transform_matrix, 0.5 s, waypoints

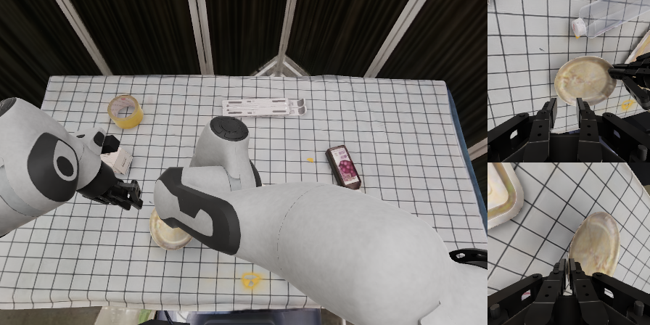R 387 156 97, -23 29 -93, -58 73 37, 4. L 365 290 173, -14 -32 -94, 9 -95 31, 26. Camera 216 21 858, 37 2 -93, 9 -100 1
right matrix: -0.781 -0.579 -0.233 0.387 -0.624 0.726 0.288 0.156 0.003 0.370 -0.929 0.097; gripper: 0.004
left matrix: 0.985 0.093 -0.142 0.365 0.043 -0.945 -0.323 0.290 -0.165 0.312 -0.936 0.173; gripper: 0.026

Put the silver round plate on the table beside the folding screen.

right matrix: -0.813 -0.537 -0.225 0.388 -0.582 0.755 0.302 0.164 0.007 0.377 -0.926 0.056; gripper: 0.000
left matrix: 0.985 0.093 -0.142 0.364 0.042 -0.945 -0.323 0.290 -0.164 0.312 -0.936 0.173
